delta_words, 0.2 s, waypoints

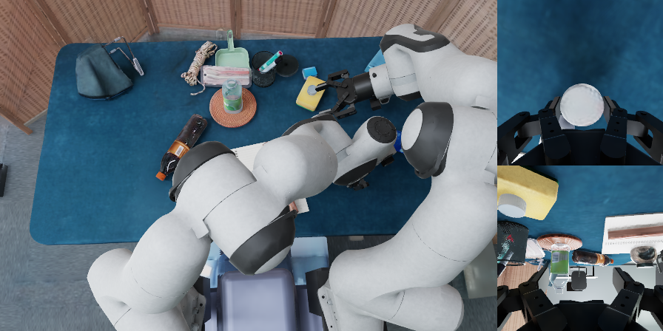R 215 992 540, -87 49 -7, 8 0 -100, 76. L 294 1072 330, 1 100 -2, 42 -2 -91, 50. Camera 1126, 0 95 32, 100 0 0

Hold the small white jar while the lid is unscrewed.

R right 1 down 1 away 5 cw 1 tipleft 1 open 1 L right 8 down 35 away 12 cw 1 tipleft 1 close 40
